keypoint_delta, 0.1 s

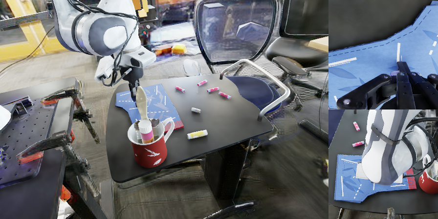R -131 391 549, 0 100 -1, -15 1 99, 1. Camera 414, -5 61 79, 100 9 0

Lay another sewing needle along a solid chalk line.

R500498500500499505501499496
